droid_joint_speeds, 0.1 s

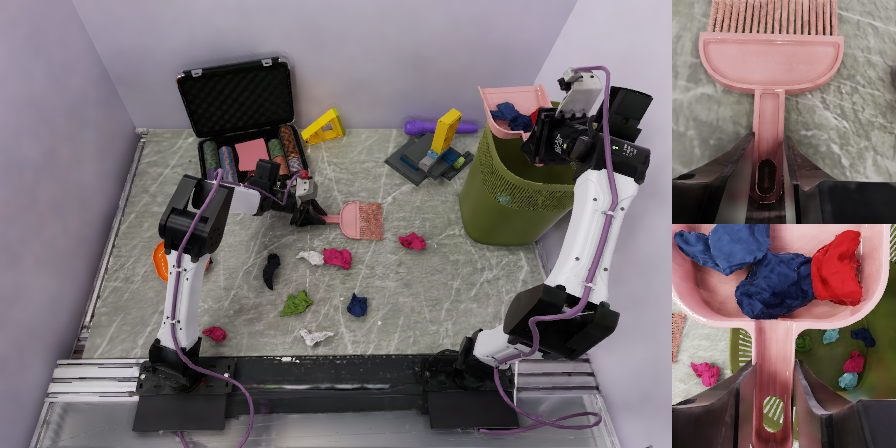R joints -25 83 99 -53 -27 -17, 366 -402 353, 84 11 -53, 12 -99 -3, 26. L joints -19 133 77 8 65 45, 411 12 18, -2 -95 -30, -100 2 0, 21. Camera -180 9 947, 52 -3 -85, -2 -100 3

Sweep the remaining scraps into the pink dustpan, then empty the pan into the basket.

[-0.21, 0.05, -0.04, 0.02, -0.21, 1.54, 1.00, 0.00, -0.07, -0.01, -0.04, -0.01, 0.01, 1.00]
